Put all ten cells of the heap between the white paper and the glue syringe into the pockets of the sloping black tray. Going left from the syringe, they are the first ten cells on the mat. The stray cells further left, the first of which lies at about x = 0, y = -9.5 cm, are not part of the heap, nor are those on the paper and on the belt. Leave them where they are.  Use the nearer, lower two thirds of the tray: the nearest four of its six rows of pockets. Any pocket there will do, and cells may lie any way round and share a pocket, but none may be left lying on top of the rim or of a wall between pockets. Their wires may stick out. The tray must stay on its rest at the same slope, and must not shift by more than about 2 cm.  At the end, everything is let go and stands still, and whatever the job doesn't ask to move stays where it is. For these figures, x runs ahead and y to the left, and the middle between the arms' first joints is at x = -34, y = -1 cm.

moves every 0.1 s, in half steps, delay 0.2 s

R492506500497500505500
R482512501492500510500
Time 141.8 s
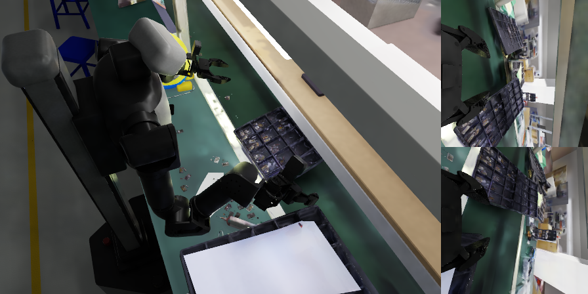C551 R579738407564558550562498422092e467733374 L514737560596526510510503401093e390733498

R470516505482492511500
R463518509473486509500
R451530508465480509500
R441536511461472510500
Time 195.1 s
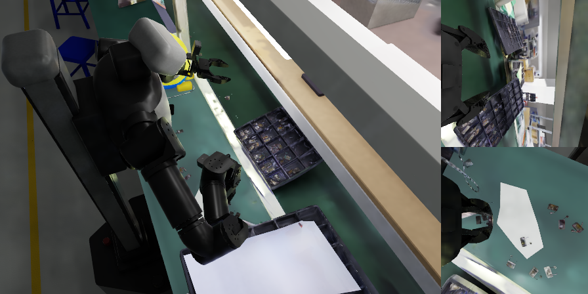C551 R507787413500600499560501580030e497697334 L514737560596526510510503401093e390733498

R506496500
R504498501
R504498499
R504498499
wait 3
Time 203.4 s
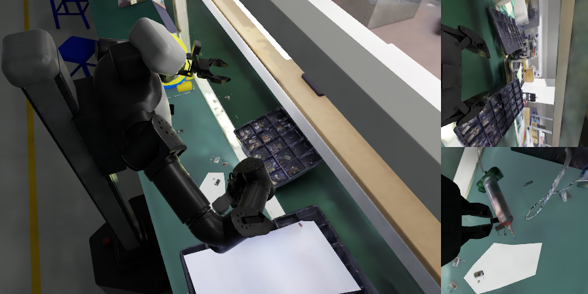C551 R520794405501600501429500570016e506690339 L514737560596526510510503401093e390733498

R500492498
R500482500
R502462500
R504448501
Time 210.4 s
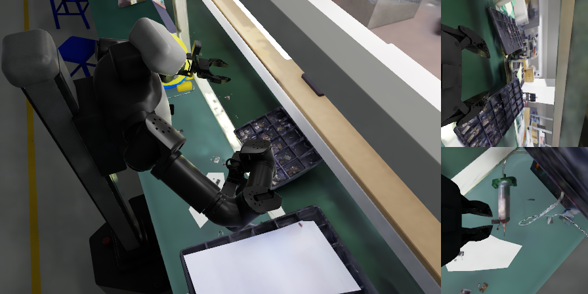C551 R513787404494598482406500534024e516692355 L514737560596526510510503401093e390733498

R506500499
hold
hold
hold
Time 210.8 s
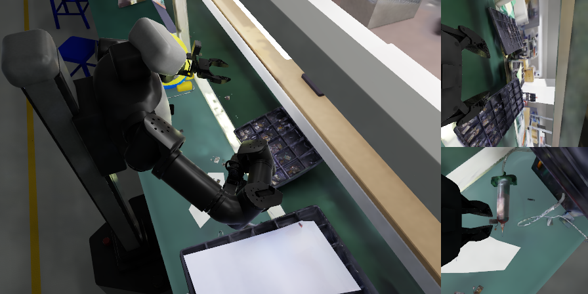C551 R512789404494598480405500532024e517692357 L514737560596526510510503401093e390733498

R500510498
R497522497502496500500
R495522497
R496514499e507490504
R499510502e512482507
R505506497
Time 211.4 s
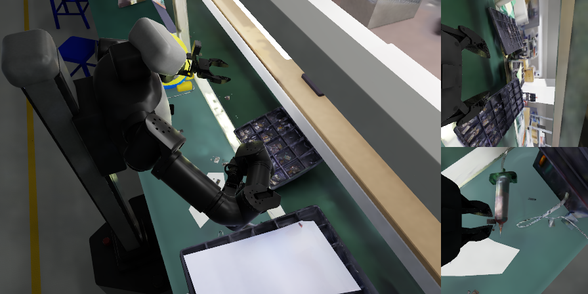C551 R512793403494598481405500531024e516693357 L514737560596526510510503401093e390733498

R503504497500500500484
R502502500500500500484
R498502500500502500488
R498504499500502500493
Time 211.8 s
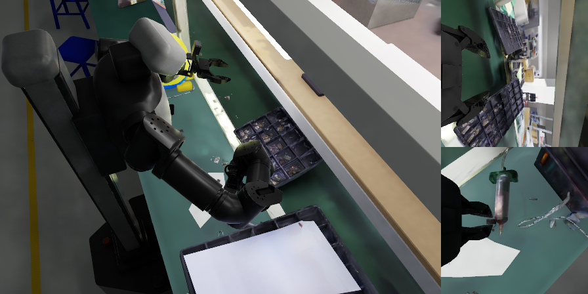C551 R512793403494598481405500530018e517691357 L514737560596526510510503401093e390733498

R498504499498500500493
R498502499498500500493
R499496502
R500492506
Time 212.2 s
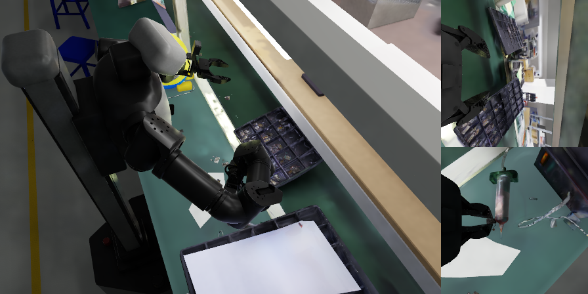C551 R512793403494598481405500530015e517691357 L514737560596526510510503401093e390733498

R504482507
R506478507e517468504
R506470507e519460503
R507462504
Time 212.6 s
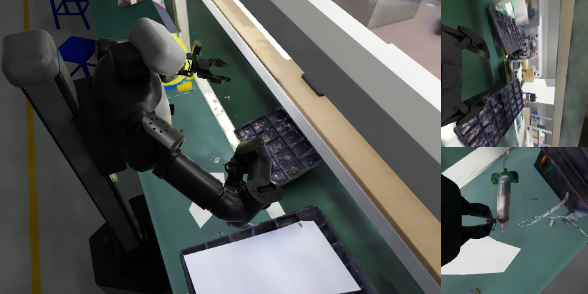C551 R512791404494598481405500531015e518690358 L514737560596526510510503401093e390733498

R507476502
R504492499
hold
hold
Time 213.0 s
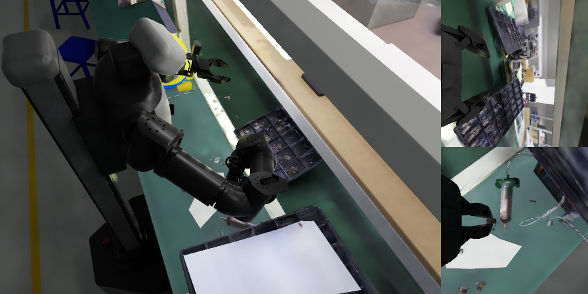C551 R513786406494598481405500530015e521685359 L514737560596526510510503401093e390733498

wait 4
R506490507505510495490
R512480515510520489490
R530474529516528483490
R544472544521534478490
R556474556525542477490
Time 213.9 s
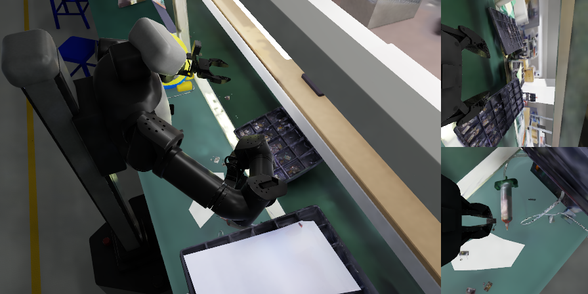C551 R515784408498599486408504540015e519683355 L514737560596526510510503401093e390733498

R559478563528546480490
R566480566530550482490
R566482566533554483490
R564482564532556488490
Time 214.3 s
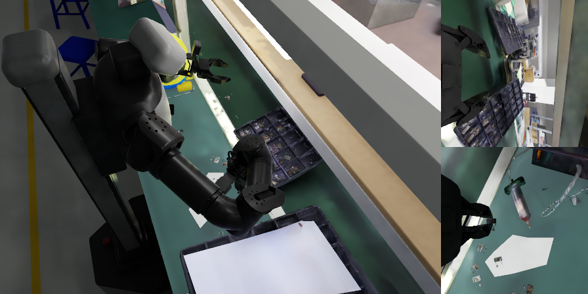C551 R527779420512599503428507569015e516681347 L514737560596526510510503401093e390733498

R560484565533556494490
R560484567532558498490
R561484563530558503490
R561484569523556509490
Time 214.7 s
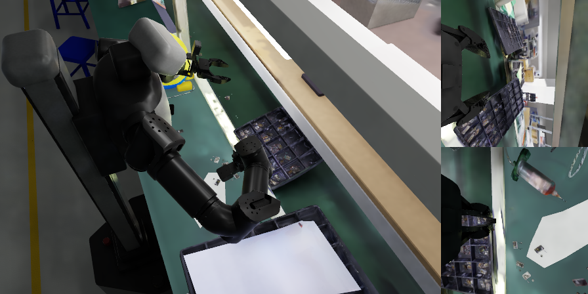C551 R542775434525595519463491593015e513684345 L514737560596526510510503401093e390733498

R563484569518556514490
R566480572518552512490
R567482570515550511490e511544567
R555490562513544511490e505542567
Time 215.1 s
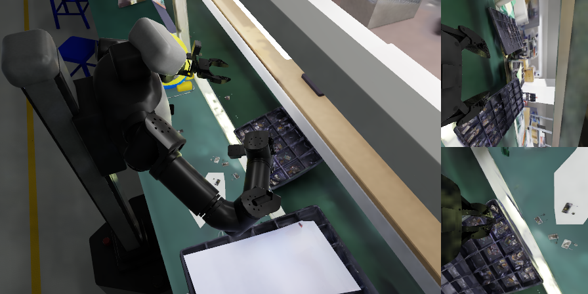C551 R555771447528593522506475597015e515690352 L514737560596526510510503401093e390733498

R545498555515540511490
R536508536513532509490
R526514528508526508490
R517516518505516505490
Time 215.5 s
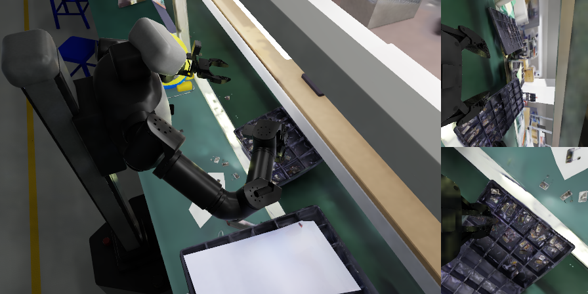C551 R566770459528593522537468587015e517697364 L514737560596526510510503401093e390733498

R508516515502506501490
R508516506
R504512507
R501510504500500500514
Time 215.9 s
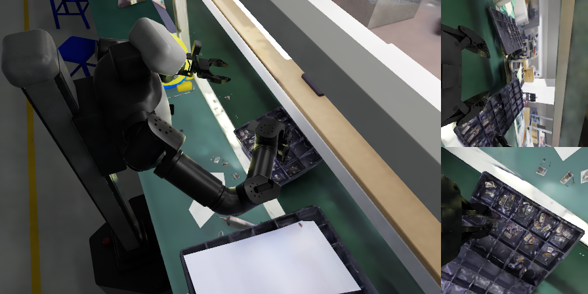C551 R570773462528593522547467582015e516700369 L514737560596526510510503401093e390733498

R499506504500500500509
R499504502500500500507
R499502502
hold
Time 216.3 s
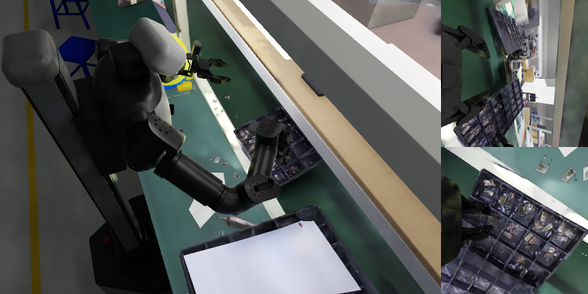C551 R570774462528593522547467582022e516700370 L514737560596526510510503401093e390733498

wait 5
R493482496500502502500
R487462491499506502500
R472444464499512502540
R458436441499514502540
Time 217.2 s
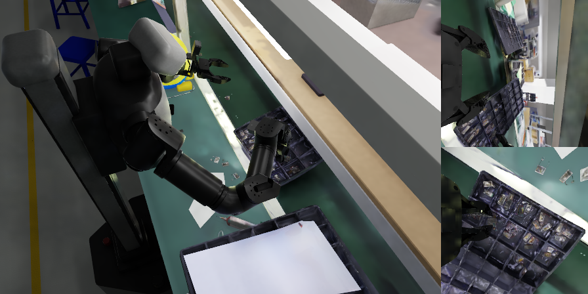C551 R568773462527594521549468581023e516700369 L514737560596526510510503401093e390733498

R445454415497516505540
R436472403497516505540
R435482401497516505530
R439484408497516505519
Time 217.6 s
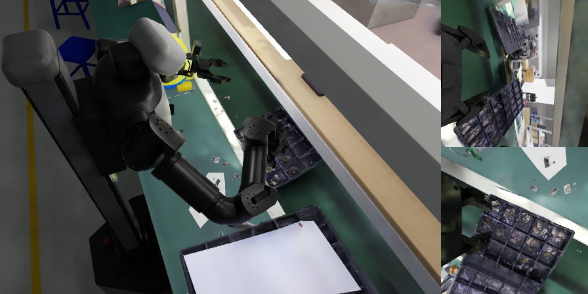C551 R558762445526595515560471574073e513697356 L514737560596526510510503401093e390733498

R453486429497514505507
R466488447497512505500
R478490464499508502500
R485492473
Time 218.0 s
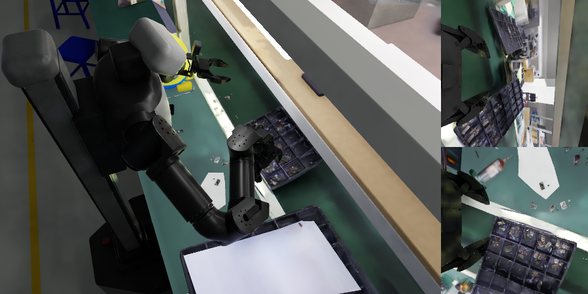C551 R548760431524596511568475569092e508694345 L514737560596526510510503401093e390733498

R492496485
R499498494
hold
hold
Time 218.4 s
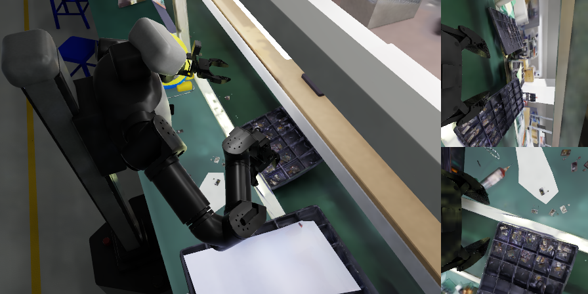C551 R546759427524597510570476567092e506693341 L514737560596526510510503401093e390733498

hold
hold
hold
hold
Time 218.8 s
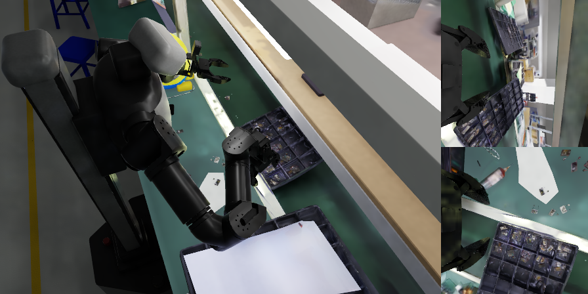C551 R546759426524597510570476567092e506693341 L514737560596526510510503401093e390733498

hold
hold
hold
hold
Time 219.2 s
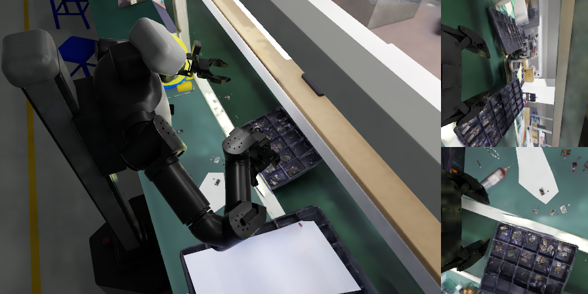C551 R546759426524597510570476567092e506692341 L514737560596526510510503401093e390733498

hold
hold
hold
hold
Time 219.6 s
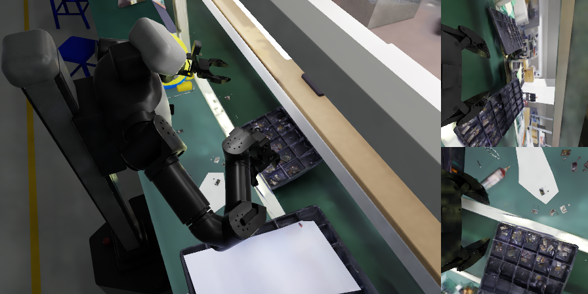C551 R546759426524597510570476567092e506692341 L514737560596526510510503401093e390733498

done
